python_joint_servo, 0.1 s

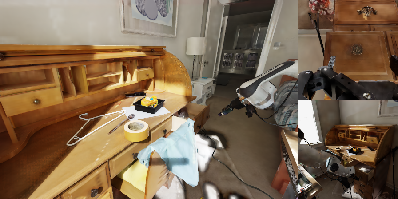R joints -101 71 43 -122 -10 195 -72, 443 -435 126, 68 -7 -73, 10 100 -1, 84. Camera 358 609 585, 54 -77 -35, -82 -57 -2
arm.servo_j([-1.758, 1.241, 0.744, -2.124, -0.175, 3.410, -1.248])
arm.gripper.move(0.084)

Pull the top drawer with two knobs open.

arm.servo_j([-1.754, 1.246, 0.743, -2.118, -0.175, 3.409, -1.248])
arm.gripper.move(0.085)
